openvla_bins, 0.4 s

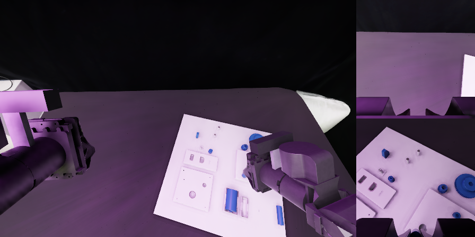R 215 166 457, -20 -10 97, 95 -25 17, 13. L -204 74 328, -4 -26 96, 100 -4 3, 25. Camera 547, 0 -54 -84

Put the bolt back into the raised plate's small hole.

134 130 134 127 132 132 0 128 128 128 128 128 128 85
